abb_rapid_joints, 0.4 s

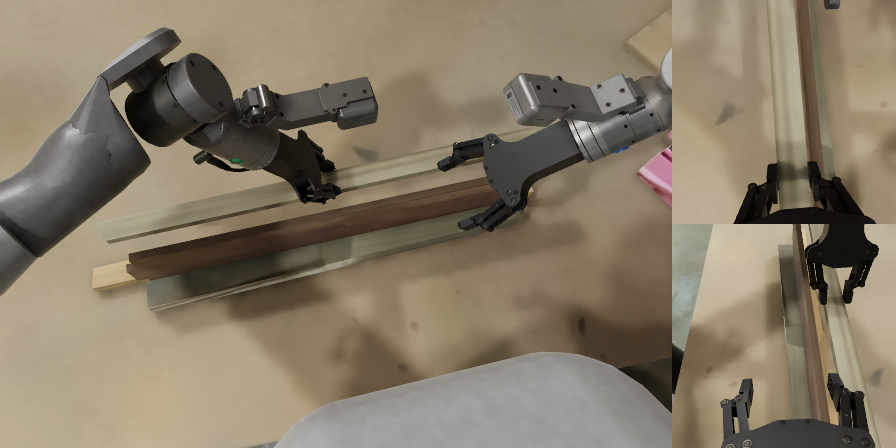R joints 52 74 -53 -108 46 20 67, 349 -138 214, -2 80 -60, 100 3 1, 72. L joints -95 38 95 -96 -57 45 -45, 421 3 166, 2 -54 -84, -100 -3 0, 29. Camera 119 55 777, 36 -7 -93, -20 -98 0
T_ROB_R: MoveAbsJ [52.2,73.7,-52.5,-108.2,45.8,20.3,67.1], vmax, fine, tool0;
T_ROB_R: g_MoveTo 71.5;
T_ROB_L: MoveAbsJ [-94.7,37.7,95.2,-96.0,-57.0,45.2,-45.2], vmax, fine, tool0;
T_ROB_L: g_MoveTo 29.0;

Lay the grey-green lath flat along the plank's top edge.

T_ROB_R: g_MoveTo 71.8;
T_ROB_L: MoveAbsJ [-93.5,39.0,94.7,-99.7,-58.1,46.5,-42.4], vmax, fine, tool0;
T_ROB_L: g_MoveTo 0.0;
